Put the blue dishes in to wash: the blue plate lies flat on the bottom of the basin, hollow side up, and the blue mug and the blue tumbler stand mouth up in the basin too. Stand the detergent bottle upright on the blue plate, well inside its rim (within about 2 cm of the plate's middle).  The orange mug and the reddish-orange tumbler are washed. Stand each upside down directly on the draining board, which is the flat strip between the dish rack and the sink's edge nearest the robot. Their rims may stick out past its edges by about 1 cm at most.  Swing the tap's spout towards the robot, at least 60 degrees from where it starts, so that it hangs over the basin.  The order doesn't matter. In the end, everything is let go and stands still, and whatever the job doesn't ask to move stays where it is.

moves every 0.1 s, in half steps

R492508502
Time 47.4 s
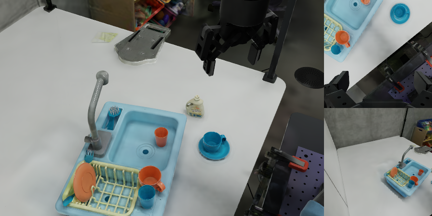C547 R532606376498600501593502538085

R470528507500506500500
R438562512500514500500
R400606513498522498500
R368652504498530498500
R343694484496536498500
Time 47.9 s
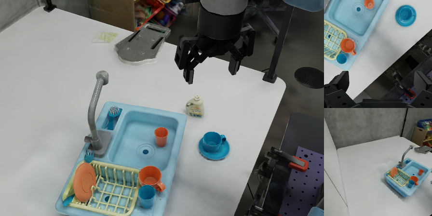C547 R521616378498600501595502530085

R375664480498530498500
R373688456498532498500
R378706429498534496500
R406668437498528496500
R412688416498530496500
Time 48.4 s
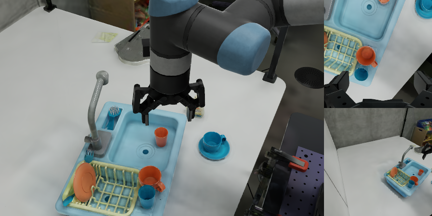C547 R501644372498600500599502513085

R425692400498532496500
R437696390498532496500
R451682391500530498500
R469644409500522498500
R484598436500514498500
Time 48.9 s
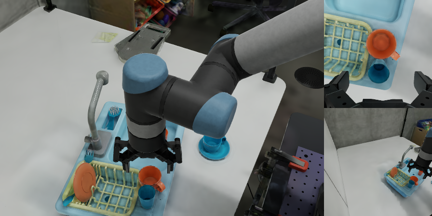C547 R491669358499600500600501498085

R495560460500508498500
R501534478
R504518488
R506512492
R506508494
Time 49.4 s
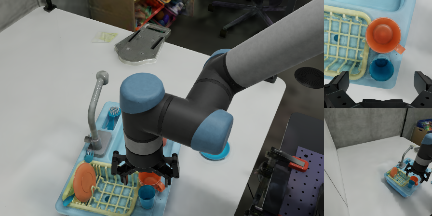C547 R491675355499600500600501496085

R506506496
R504504498
hold
hold
hold
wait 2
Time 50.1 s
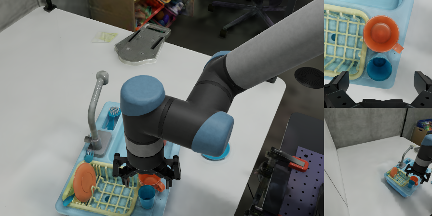C547 R491675354500600500600500496085

R498510500500500500471
R496522498500500500471
R494532498500500500471
R496540498
R498544498500500500483
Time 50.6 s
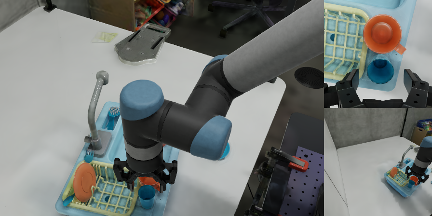C547 R491679354500600500600500496057

R498542498
R500538498
R500534498
R500528498
R500524500
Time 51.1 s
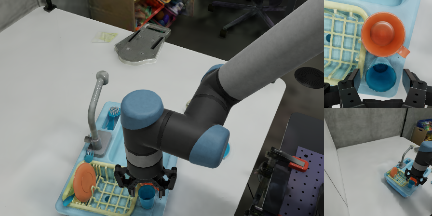C547 R491684354500600500600500496056

R500518500
R500514500
R500508500500500500460
R500504500500500500460
R500500500500500500460
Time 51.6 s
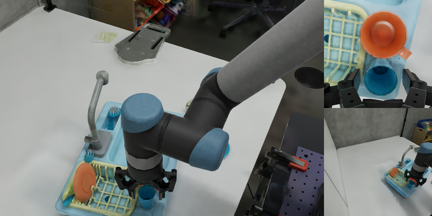C547 R491686354500600500600500496050

R500498500
R500496500500500500460
R500496500500500500462
R500484500500500500463
R498470500500500500463
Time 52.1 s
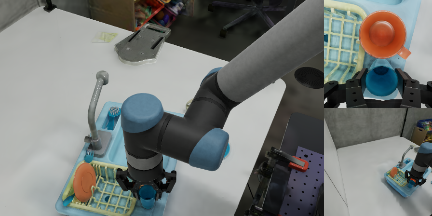C547 R491686354501600500600499496037

R498460500
R496450500
R496446500
R496444502
R496452502
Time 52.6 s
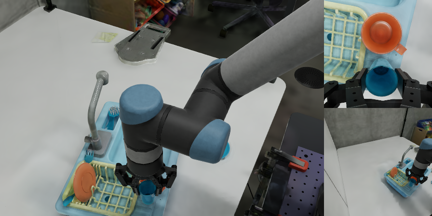C547 R491680354501600500600499496037

R496450502
R496450502
R496448502
R496444502
R496444502
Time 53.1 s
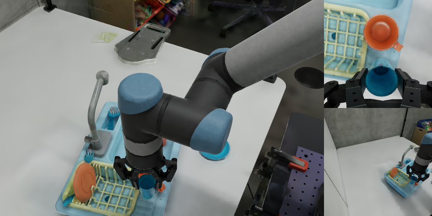C547 R491673354501600500600499496037

R496442502
R496450502
R496456502
R496460502
R496468502
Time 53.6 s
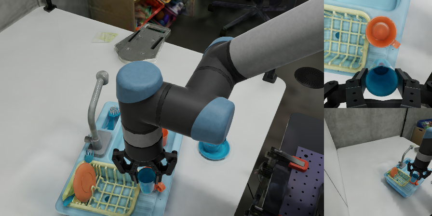C547 R491667354501600500600499496037

R498476502
R498484502
R498488502
R496490502
R496492502
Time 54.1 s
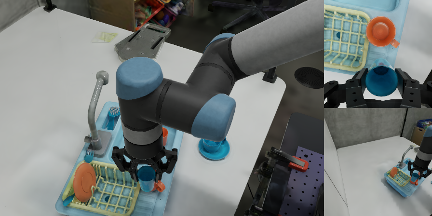C547 R491665354501600500600499496037

R496492502
R498494500
hold
hold
hold
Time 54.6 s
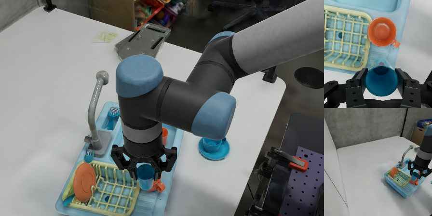C547 R491664354500600500600500496037

R489510528500506500490
R465534601500524500490
R442572706500548500490
R445570694500544500490
R450606776500562500490
R468588717500548500490
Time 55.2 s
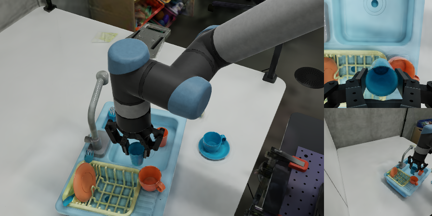C547 R483672378500600500597500477037

R486620775500560500490
R498596712500546500490
R517614736498550500490
R526604705498544500490
R524582655498532500490
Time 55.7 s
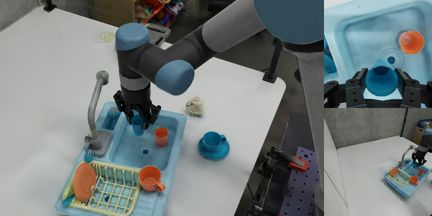C547 R483687413500600500588500453037

R519558602498522500490
R514536556500512500490
R507522526500506500490
R504514512
R502512504
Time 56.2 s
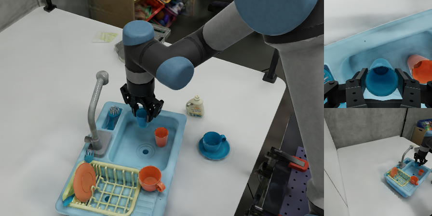C547 R485691422500600500585501447037

R502508502
R502506500
hold
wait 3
R500510498
R500522498
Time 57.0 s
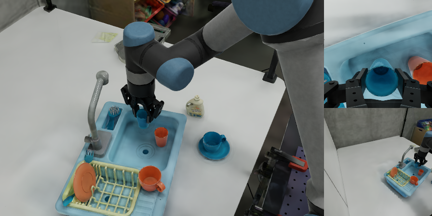C547 R485693423500600500584500446037

R502534500
R502536498
R502530498
R502522498
R502520498
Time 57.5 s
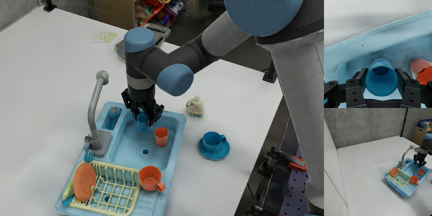C547 R485697423500600500584501446037

R502522498
R502522498
R502522500
R502518500
R502514500
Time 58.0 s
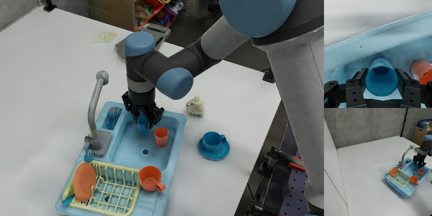C547 R485700423500600500584501446037

R502510498
R502506498
R502504498500500498515
R502502498500500498515
R500502498500500498515
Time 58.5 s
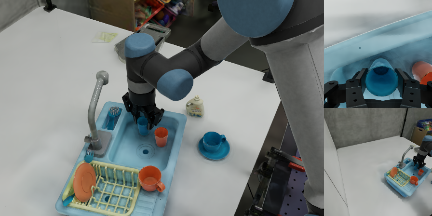C547 R485701423500600500584500446038

R500500498498500500515
R498488498498500500513
R498474500
R498462500
R498456502
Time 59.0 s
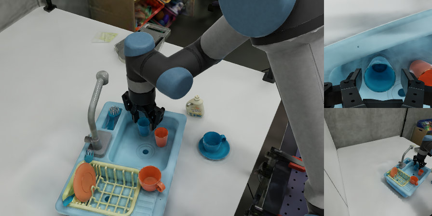C547 R485699422501600499584499446051

R496452502
R496450504
R496458504
R496468504
R496478504
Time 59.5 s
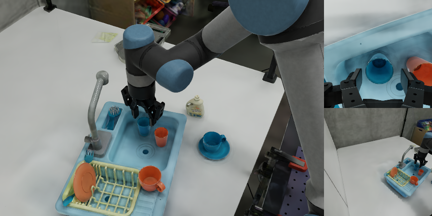C547 R485694422501600499584499446051

R496484504
R496488504
R496490504
R498492502
R500496502
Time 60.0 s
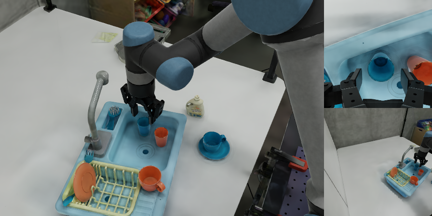C547 R485693422500600499584500446051

hold
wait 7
R506502494500506500500
R522498483500524500500
R543496469500546500500
R563490454500570500500
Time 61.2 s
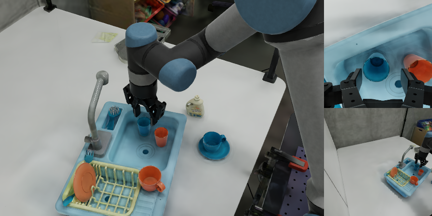C547 R487693421500600499580500440051

R576488444502584500500
R578488440502586500500
R565490450502574500500
R545492465500552500500
R527494479500532500500
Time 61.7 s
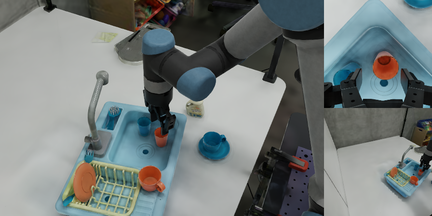C547 R497692413500600500551500414051

R514494490500518500500
R506494496500508500500
R502496498
R500496500
hold
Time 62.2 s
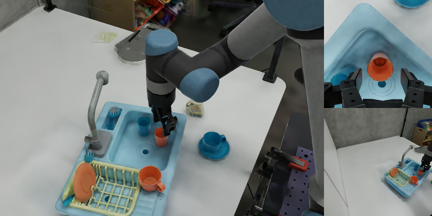C547 R499691412500600500546500411051

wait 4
R500512500
R498524502
R498530502
R498538500
R500542500
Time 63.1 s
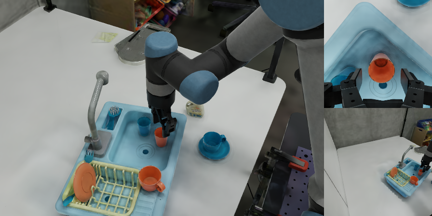C547 R498693412500600500546500411051

R500542498
R500538498
R500536498
R500534498
R502528498
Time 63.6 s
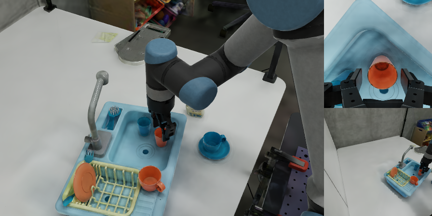C547 R498698413500600500546500411051

R502526498
R502524496
R502520496
R502518496
R502512498500500500460
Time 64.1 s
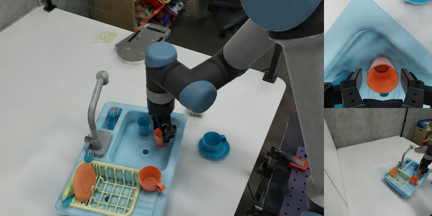C547 R498700413500600500546500411051

R502510498500500500460
R502506498500500500460
R502504498
R502502498500500500461
R500502498500500500462
